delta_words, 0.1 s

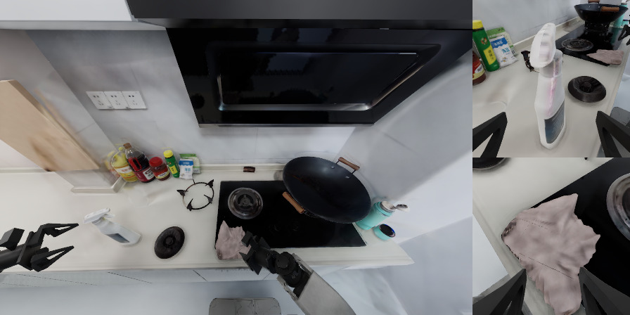R 39 666 162, -59 68 43, 59 0 80, 53. L -606 542 167, 80 25 54, 56 1 -83, 90. Base. Camera 756, 0 67 74, 100 0 0

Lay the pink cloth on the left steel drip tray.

R left 2 up 1 tipaway 0 open 1 L right 1 down 1 away 1 tipaway 0 B500500500
